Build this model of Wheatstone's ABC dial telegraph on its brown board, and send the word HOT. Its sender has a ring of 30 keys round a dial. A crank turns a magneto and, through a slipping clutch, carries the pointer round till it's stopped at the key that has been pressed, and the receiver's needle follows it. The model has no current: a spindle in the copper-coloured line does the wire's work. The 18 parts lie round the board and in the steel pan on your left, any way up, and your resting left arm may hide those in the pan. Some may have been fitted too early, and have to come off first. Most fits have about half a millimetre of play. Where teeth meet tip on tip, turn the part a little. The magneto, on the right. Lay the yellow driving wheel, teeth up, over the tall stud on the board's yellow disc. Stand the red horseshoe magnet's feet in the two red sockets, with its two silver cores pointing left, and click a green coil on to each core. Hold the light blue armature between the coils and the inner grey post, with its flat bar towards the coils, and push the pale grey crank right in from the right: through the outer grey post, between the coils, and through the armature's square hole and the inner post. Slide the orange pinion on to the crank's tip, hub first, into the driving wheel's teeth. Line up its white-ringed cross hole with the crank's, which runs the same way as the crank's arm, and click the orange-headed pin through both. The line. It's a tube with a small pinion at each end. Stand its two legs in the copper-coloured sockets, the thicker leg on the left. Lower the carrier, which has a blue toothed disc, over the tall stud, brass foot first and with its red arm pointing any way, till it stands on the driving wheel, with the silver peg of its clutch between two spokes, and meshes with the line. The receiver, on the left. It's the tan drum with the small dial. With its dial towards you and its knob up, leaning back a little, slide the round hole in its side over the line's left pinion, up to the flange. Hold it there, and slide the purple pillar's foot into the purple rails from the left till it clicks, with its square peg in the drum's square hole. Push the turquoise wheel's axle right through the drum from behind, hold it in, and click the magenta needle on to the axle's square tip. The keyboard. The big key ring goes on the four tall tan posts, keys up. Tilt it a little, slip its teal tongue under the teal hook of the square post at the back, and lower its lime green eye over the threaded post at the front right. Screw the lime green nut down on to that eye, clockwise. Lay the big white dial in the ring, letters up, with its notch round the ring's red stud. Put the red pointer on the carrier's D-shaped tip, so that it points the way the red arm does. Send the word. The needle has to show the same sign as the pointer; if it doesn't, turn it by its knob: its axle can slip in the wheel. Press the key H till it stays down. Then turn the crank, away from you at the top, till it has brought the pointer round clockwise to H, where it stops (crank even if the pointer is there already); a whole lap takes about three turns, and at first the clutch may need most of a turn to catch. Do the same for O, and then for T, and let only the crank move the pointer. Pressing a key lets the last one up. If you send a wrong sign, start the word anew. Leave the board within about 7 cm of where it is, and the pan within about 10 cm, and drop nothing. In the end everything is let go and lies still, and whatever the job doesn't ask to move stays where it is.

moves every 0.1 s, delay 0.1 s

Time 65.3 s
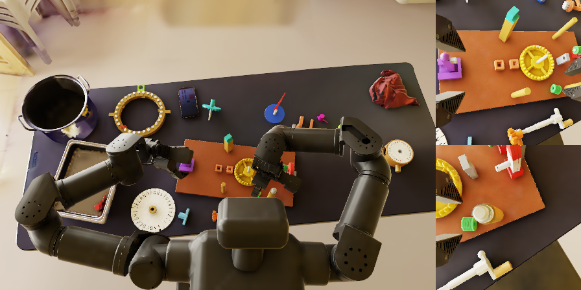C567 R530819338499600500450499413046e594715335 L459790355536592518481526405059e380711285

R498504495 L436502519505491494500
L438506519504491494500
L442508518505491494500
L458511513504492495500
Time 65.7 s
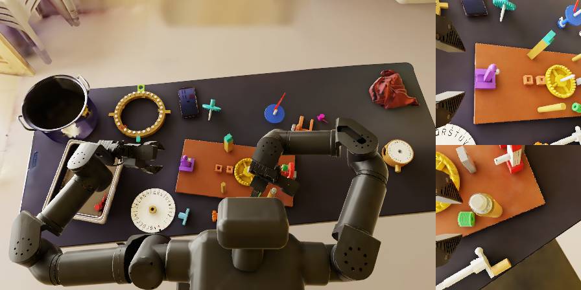C567 R529820337500600500451500413046e593716335 L434791362542586529494534406059e376723267

L474512508502494496500
L489508503500498498500
L495504500
hold
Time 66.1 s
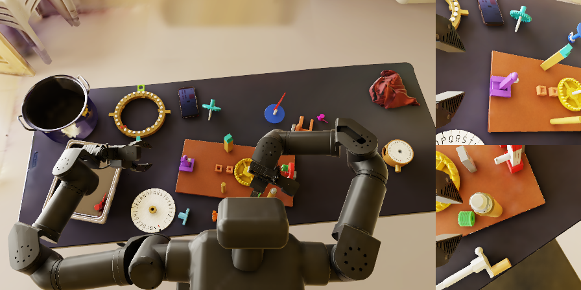C567 R529820336500600500451500413046e592717335 L425794364544583534501537407059e377725263

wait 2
R500511500
R499522501
R499526498
R499524498
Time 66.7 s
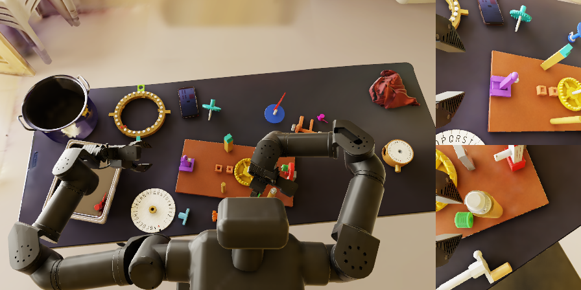C567 R529826337500600500451501413046e591720335 L425795364544583534501537407059e377725263

R500520498
R500518498
R500510499499500499492
R500503499499500499492
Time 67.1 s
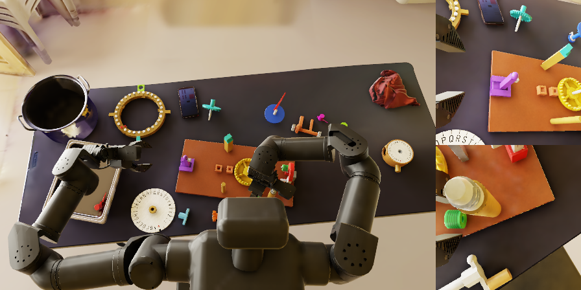C567 R529834337500600500451500413045e590725335 L425795364544583534501537407059e377725263

R499499500500499500494
hold
hold
hold
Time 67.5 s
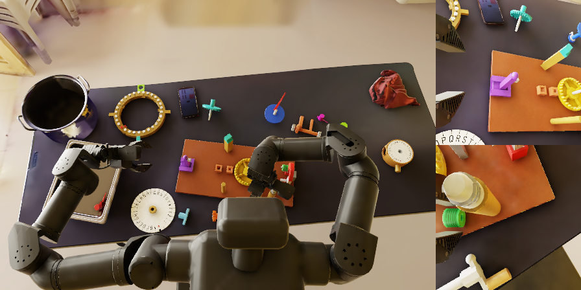C567 R529834336501600500451500413038e589725335 L425795364544583534501537407059e377725263

hold
R500500500500500500461
R500500500500500500461
R500500500500500500472
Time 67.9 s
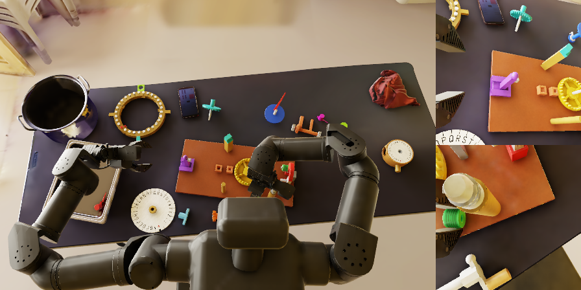C567 R529834336501600500451500413027e589725335 L425795364543583534501537407059e377725263

R500500500500500500474
R500500500500500500474
R500500500500500500474
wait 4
R500489500
R500477500
R505467510501497500490
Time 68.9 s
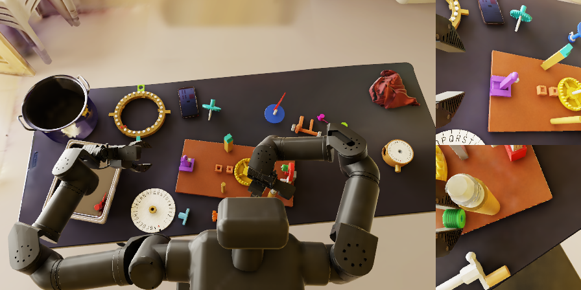C567 R529831336501600499451500413027e590723335 L425795364543583534501537407059e377725263

R510463516501494500490
R521467533501489501490
R531474546501486501490
R537481551501486500490
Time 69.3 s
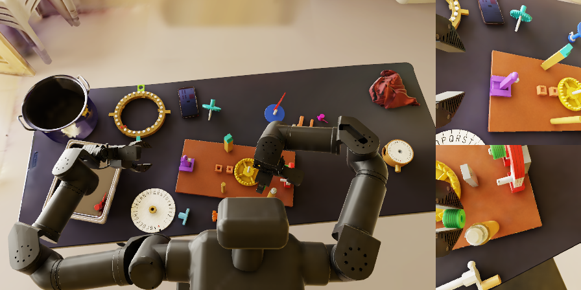C567 R535818345501600499464499407027e593715335 L425795364543583534501537407059e377725263

R536487548501485501490
R531499531501484500490e514470494
R530507519501484499490e511472495
R520514498500492498490
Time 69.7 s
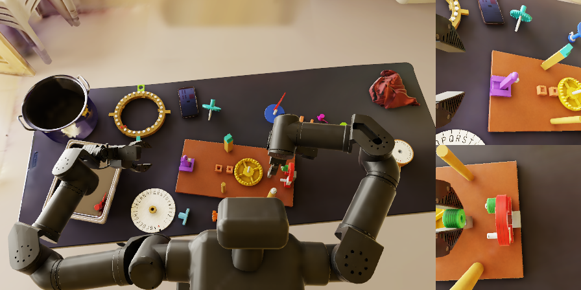C567 R546816360499600500484500401027e599710333 L425795364543583534501537407059e377725263

R505519484
R497521478
R497521477
R498519480
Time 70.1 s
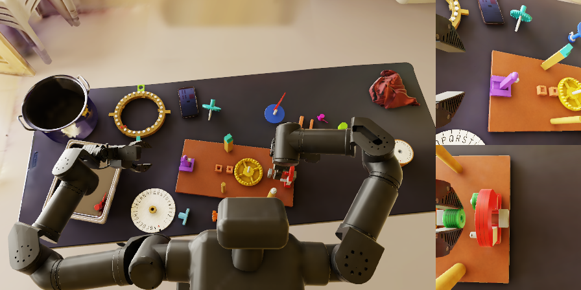C567 R549823356501600501488501401027e600711332 L425795364543583534501537407059e377725263

R498516483
R499509490e498502501
R499503495e498497501
hold
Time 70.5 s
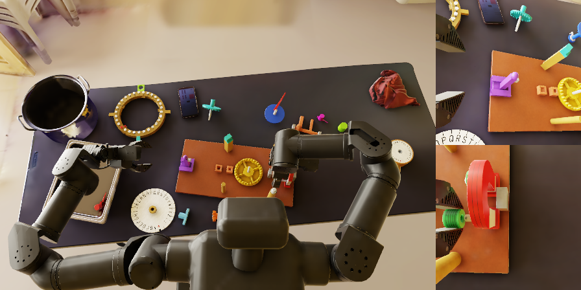C567 R549828350500600500488500401027e601714332 L425795364543583534501537407059e377725263

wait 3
R501500501
R502499501500501499490
R503499500
R503500500
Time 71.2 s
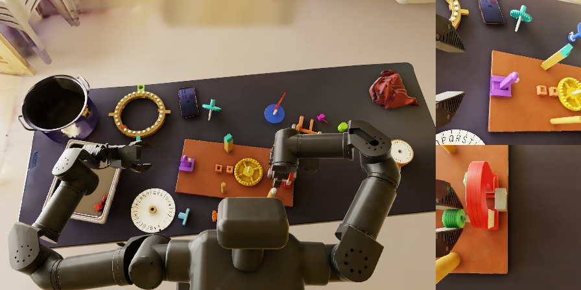C567 R549828351501600500488500401027e600714332 L425795364543583534501537407059e377725263

R504500499
R506500499
R508500499e504492498
R509500498e505492497
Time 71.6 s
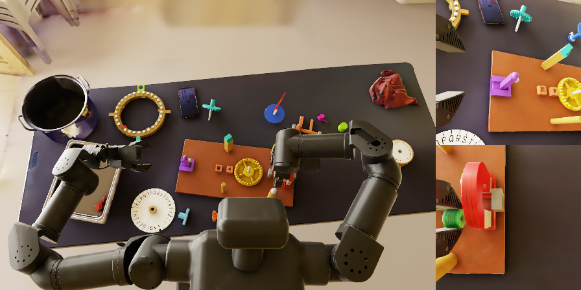C567 R550828350501600500488500401027e601713332 L425795364543583534501537407059e377725263

R512500498
R514501498
R511500498
R511500499
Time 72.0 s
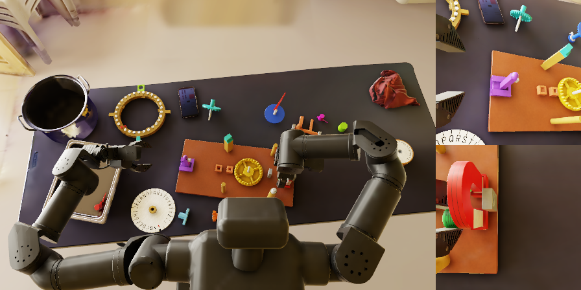C567 R554828350501600500488500401027e604711331 L425795364543583534501537407059e377725263

R511500499
R510501498500500498490
R506500499
R505500499
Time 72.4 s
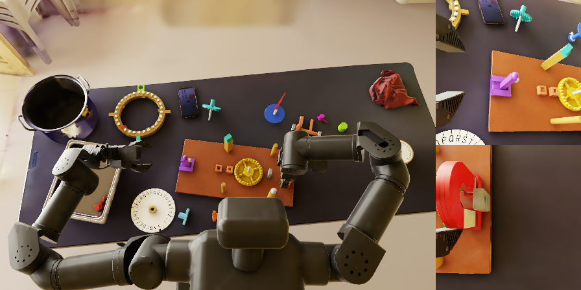C567 R556828350501600500488500401027e605711330 L425795364543583534501537407059e377725263

R505500499
R505501499
R505501499
R505501499
R504501499
R504501499
R502500500
R500500500500500500490
R500500500500500500514
R500501500500500500510
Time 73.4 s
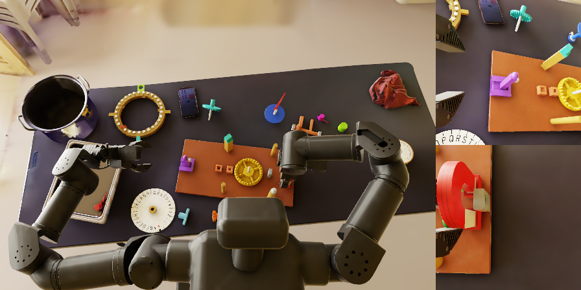C567 R556828350502600500488500401027e605710330 L425795364543583534501537407059e377725263

R500501500500500500509
hold
hold
hold
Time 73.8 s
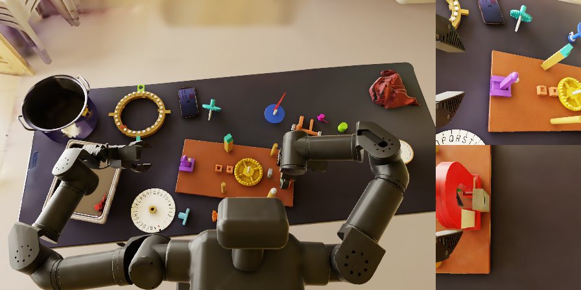C567 R557828350502600500488500401036e605710330 L425795364543583534501537407059e377725263

hold
R493490501
R487480502
R476474507501499502500 L503496496497495497472
R470473510501499503500 L506493491493491495472
R450476506501497510500 L517495480489486492479
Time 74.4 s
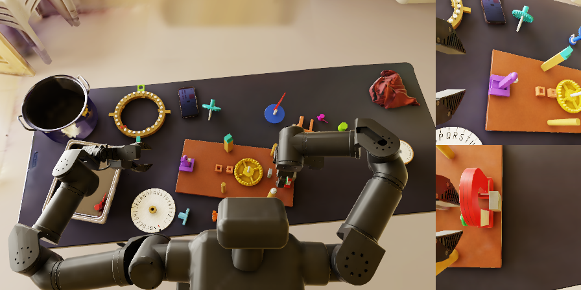C567 R550821350501600500488500401036e603708331 L425794363544584533507533406046e377726261

R432479500500495517500 L525498472486482489492
R438489476500493521500 L531504466484482489500
R451498457501493522500 L532508464484483490500
R468508443502494521500 L534511462484483491500
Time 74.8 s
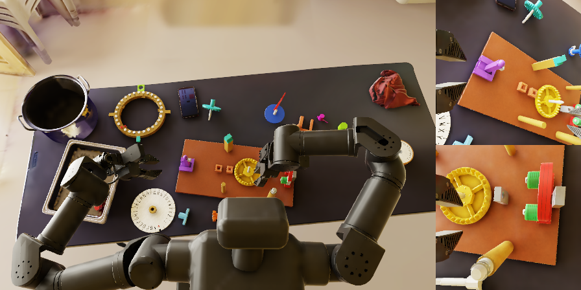C567 R526814346476597500496499400036e603709331 L435795351549583527536509407032e378730255

R475513439503495520500 L535513461483482491500
R486519436502497516500 L536514461483483491500
R491521439503499513500 L535516462483483492500
R495517454501500509500 L536517462482482492500e514534489
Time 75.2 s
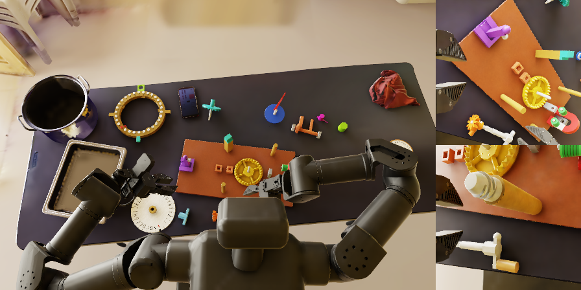C567 R517819325451587505501506400036e617719321 L450801335555581521559480422032e381736249

R498512466499499505500 L536518462482483492500e519540487
R500506486 L537518464482483492500
R500502492 L535520464481483493500
L534522466481483493500e514514483
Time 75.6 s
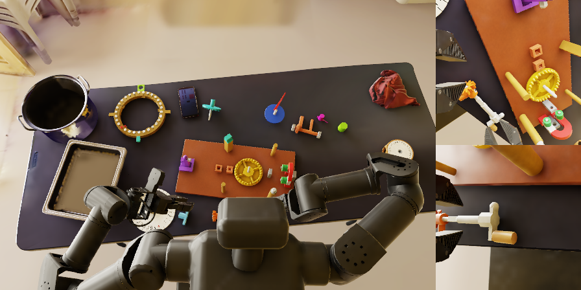C567 R516824314445584505502507400036e621725316 L465809319559579514573454450032e388750244

L533524466480483493500e509503481
L528527466480484495500
L526525471481485495500
L517518481486490496500
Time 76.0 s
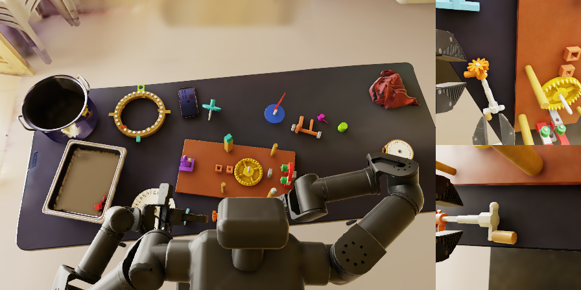C567 R516824314445584505502507400036e621725316 L478819307564576508576438483032e394755237

L509514490491494498500
L503507497496497499500
L502502499
hold
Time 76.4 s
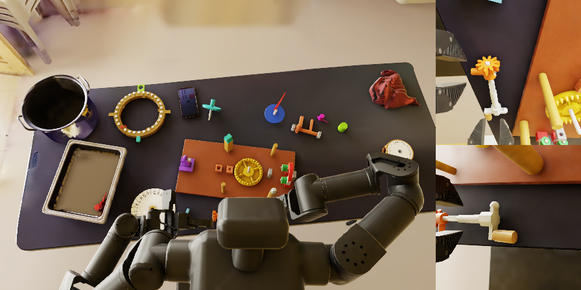C567 R516823313445584505502507400036e621725316 L482823303566575505575434497032e396757235

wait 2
R494509501497501500500
R488518502494501500500
R486522503495500499500
R486521502
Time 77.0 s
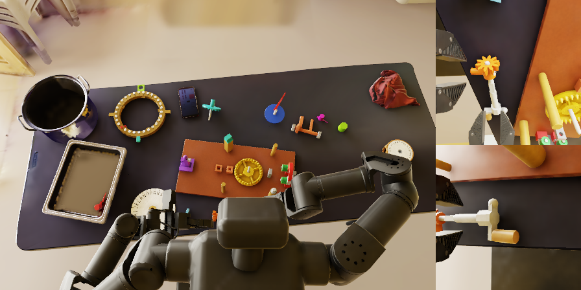C567 R513828314445584501501502400036e618727319 L482823304566575505575434497032e396757235

R488518500
R490516499
R495509500499500500490
R498503500499500500490
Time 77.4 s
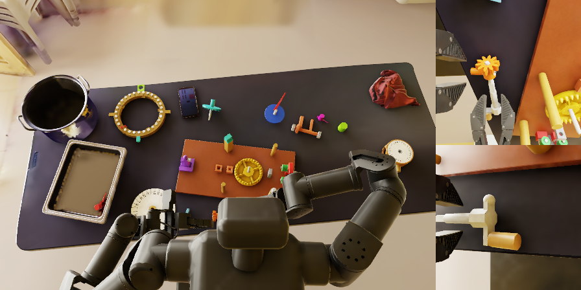C567 R509834314446584500501500400035e612732322 L482823304566575505575434497032e396757235

R500501501500500500492
hold
hold
hold
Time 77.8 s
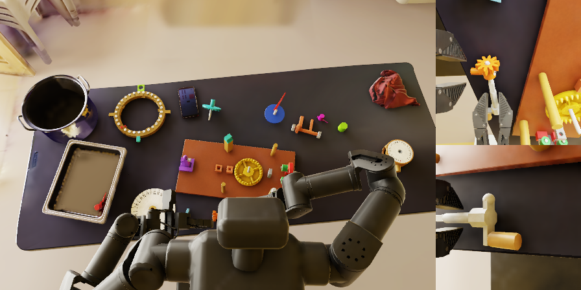C567 R509835314446584499500500400027e611732322 L482823304566575505575434497032e396757235

hold
R500500500500499500473
R500500500500499500473
R500500501500500500482
R500500501500500500486
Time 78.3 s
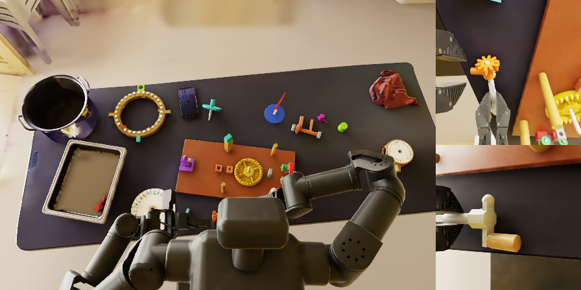C567 R509835314446584499501500400015e611732322 L482823304566575505575434497032e396757235

R500500500500500500486
R500500500500500500486
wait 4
L506508501499500500500
L513517501497501500500
L516518501
L516517502
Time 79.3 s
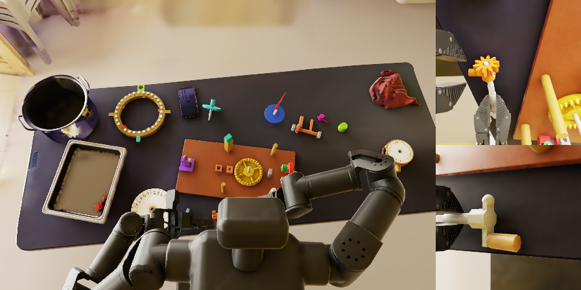C567 R508835314446584499501500400015e611732322 L485828304566575503575434498032e398760237

L514514501
L513512500
L508506501499500500492
L503500500499500499492
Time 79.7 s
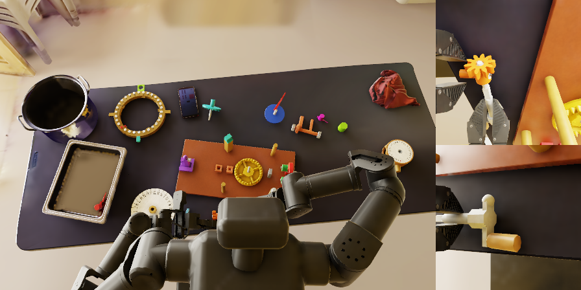C567 R508835314446584499501500400015e611732322 L490834304566575502575434498031e401765239

L500499501500500500494
hold
hold
hold
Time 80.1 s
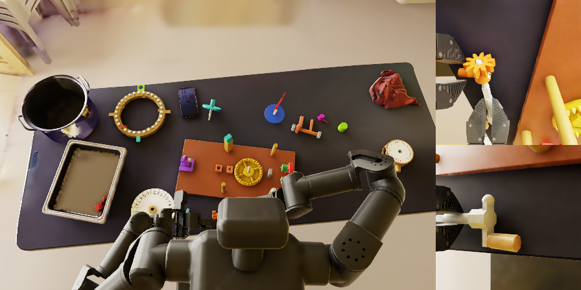C567 R508835314446584499501500400015e611732322 L490834304566575502575434498025e402766239

hold
L500500501500500500475
L500500501500500500475
L500500500500500500484
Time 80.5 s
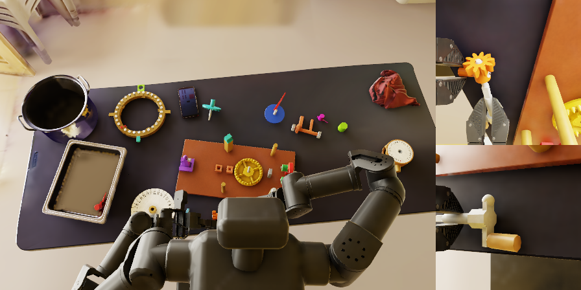C567 R508835314446584499501500400015e611732322 L491834304566575502575434498014e402765240

L500500500500500500489
L500500500500500500489
L500500500500500500489
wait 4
L500500499
L500500498
L500500496
L500501495
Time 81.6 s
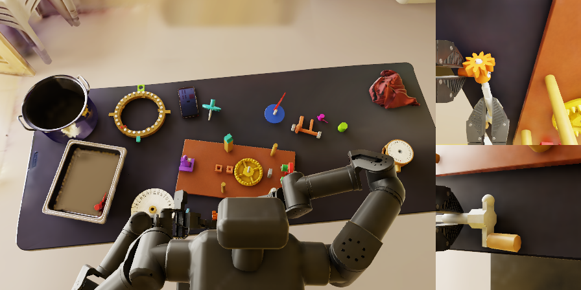C567 R508835314446584499501500400015e611732322 L491834304566575502575434498012e402765239

L500501493
L500500491
R501500502 L500500492
R501500504 L500501491
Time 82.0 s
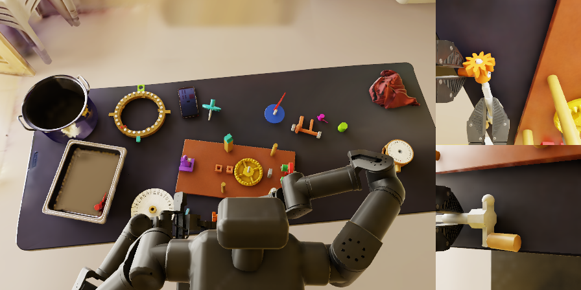C567 R508835313445584498502499400015e611732322 L490833303566575503575434498012e402764237

R501501505 L500501490
R502501505 L500501489
R502501506 L501502488
R502501508 L501502487
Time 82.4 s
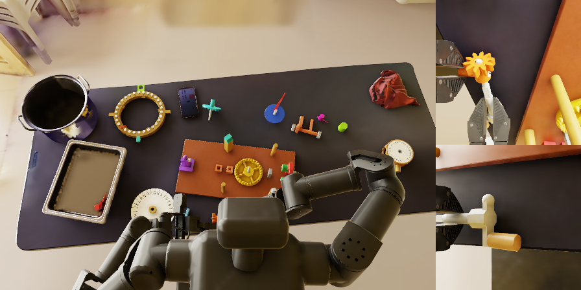C567 R508835312445584497502498400015e611733322 L490833301566575503575434498012e402763236

R502501509 L501501486
R502500510503501499490 L500500500500500500490
R502500507 L500500500500500500490
R501500504 L500500497
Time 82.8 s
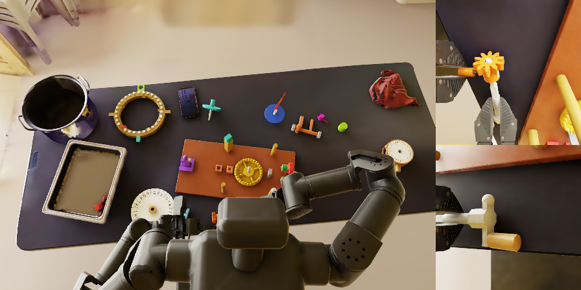C567 R508835313446584499501500400015e611732322 L490833300566575503575434498012e402763234

L500501496
L500500498
hold
hold
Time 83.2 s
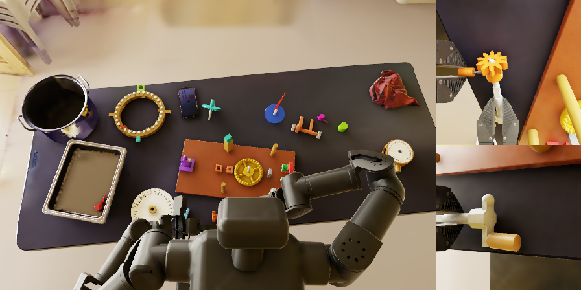C567 R509835314446584499501500400015e611732322 L490833299566575503575434498012e402763234

L500501498
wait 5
L500499500498500500490
L499498501495500500490
L499499502496500501490
L499498503497500501490
L499498502
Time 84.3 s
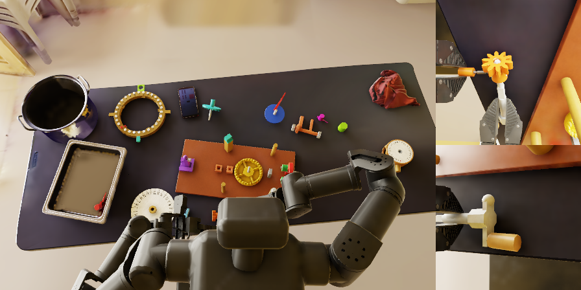C567 R509835314446584500501501400015e611732322 L491833298566575498575434502012e401763236

L499499503
L500499501
hold
L500499500
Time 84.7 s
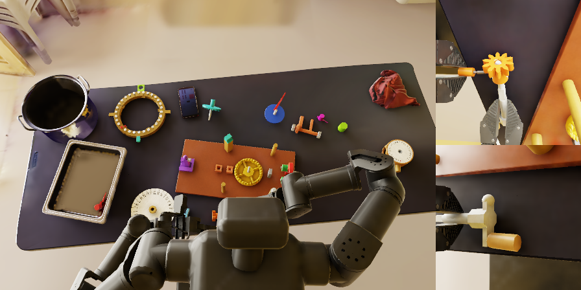C567 R509835314446584500501500400015e611732322 L490833298566575497576435503012e401763237

L500498499
L501498497
L501498497
L501498499
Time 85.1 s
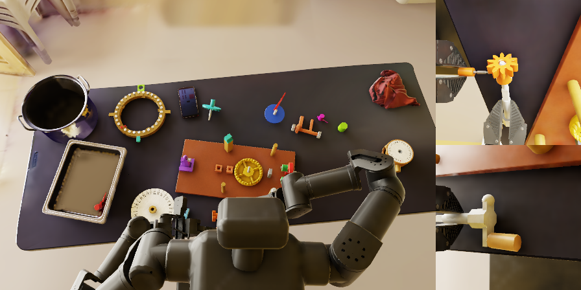C567 R509835314446584500501500400015e611732322 L490833296565576496576435503012e401763236

L501498502
L500498503
L500498503
L500498503
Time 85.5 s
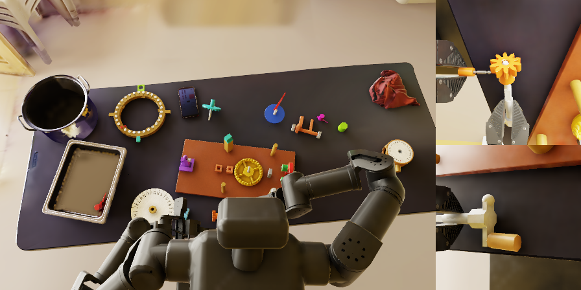C567 R509835314446584500501500400015e611732322 L490833295566575496576435503012e401762235

L501498503
L501498502
L500499502
hold
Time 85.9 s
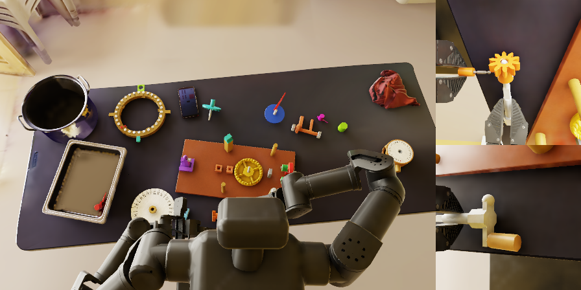C567 R509835314446584500501500400015e611732322 L490833295566575497575434503012e401762235

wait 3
L500488500
L500476500
L492466508502501501490
L484462516503503502490
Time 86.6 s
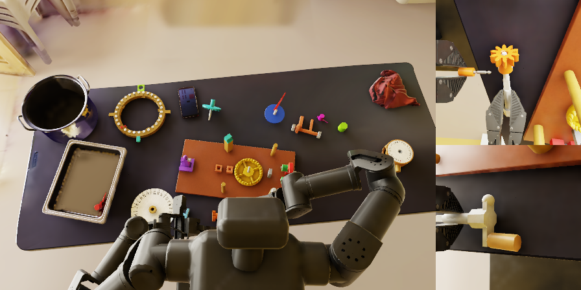C567 R509835314446584500501500400015e611732322 L490826296566575497575434503012e398760237

L469472533506506504490
L458482545509508505490
L452491553511511507490
L453496552512514509490
